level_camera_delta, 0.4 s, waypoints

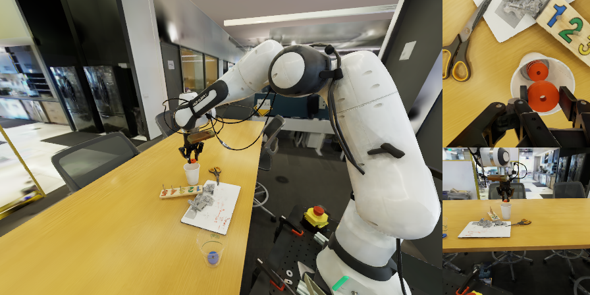R -152 417 721, -1 100 1, -74 0 -67, 37. Camera 565, 0 43 90, 100 0 0

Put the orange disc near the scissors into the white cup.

R493501501498500499463
